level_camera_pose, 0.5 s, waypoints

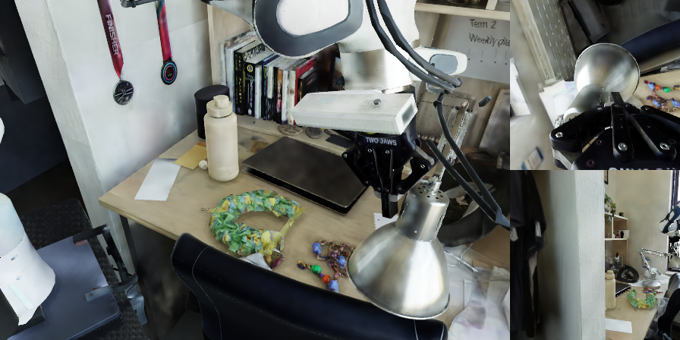R 187 340 390, 20 95 -24, -65 31 69, 0. Camera 683, 0 58 81, 100 0 0
R547585348520595476435531569000

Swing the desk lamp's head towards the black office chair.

R549585347521595477434531568000
